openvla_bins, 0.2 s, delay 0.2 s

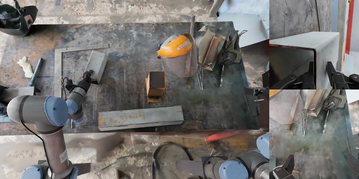R 553 -2 856, 0 -15 99, 100 1 0, 88. L -290 -110 1248, 23 -70 68, 10 -67 -73, 25. Camera 1226, 0 -34 -94

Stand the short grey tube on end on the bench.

128 128 128 128 128 128 255 128 128 127 128 128 128 1
